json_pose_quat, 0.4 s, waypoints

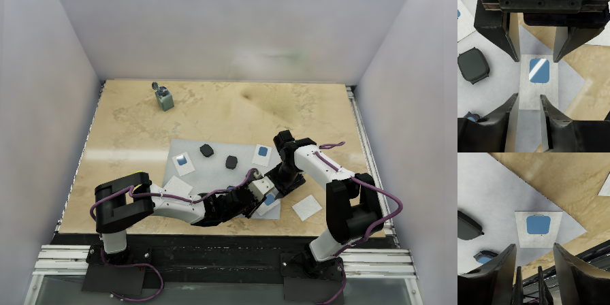R 233 -182 55, 0 3 -100, -78 -63 -2, 47. L 197 -125 63, 56 -66 -50, -77 -64 -2, 24. Camera -156 -34 966, 50 1 -86, 6 -100 2
{"right": {"position": [0.233, -0.182, 0.055], "rotation": [0.014, -0.902, 0.430, 0.006], "gripper": 0.047}, "left": {"position": [0.197, -0.125, 0.063], "rotation": [0.203, 0.782, -0.371, 0.457], "gripper": 0.024}}

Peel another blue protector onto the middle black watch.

{"right": {"position": [0.227, -0.181, 0.027], "rotation": [0.006, -0.899, 0.439, 0.002]}, "left": {"position": [0.193, -0.135, 0.038], "rotation": [0.229, 0.766, -0.372, 0.471]}}
